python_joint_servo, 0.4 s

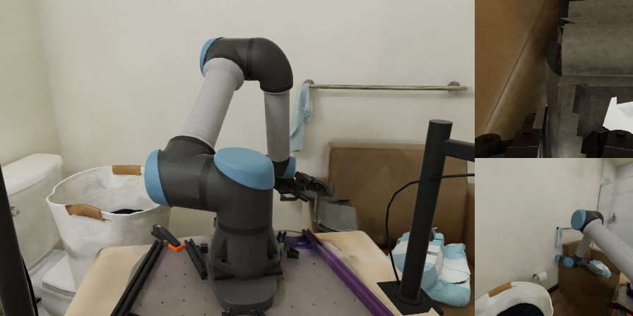R joints -203 -33 101 -141 -155 -16, 489 -303 -79, -47 -78 -41, 32 -58 75, 12. Camera -628 93 450, 94 -12 -31, -12 -99 0
arm.servo_j([-3.541, -0.575, 1.762, -2.458, -2.701, -0.285])
arm.gripper.move(0.012)

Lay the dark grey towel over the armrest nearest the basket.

arm.servo_j([-3.544, -0.587, 1.803, -2.567, -2.712, -0.594])
arm.gripper.move(0.000)
